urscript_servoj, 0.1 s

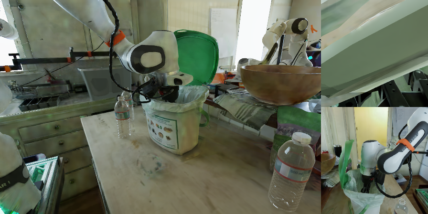R joints -2 7 4 -129 -1 142 16, 560 12 87, 9 0 -100, 24 97 2, 29. Camera 290 -511 369, 36 87 -33, 92 -39 -3
servoj([-0.0390, 0.1191, 0.0614, -2.2535, -0.0203, 2.4842, 0.2774])
rq_move(171)

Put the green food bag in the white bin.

servoj([-0.0403, 0.1201, 0.0621, -2.2454, -0.0139, 2.4740, 0.2718])
rq_move(173)
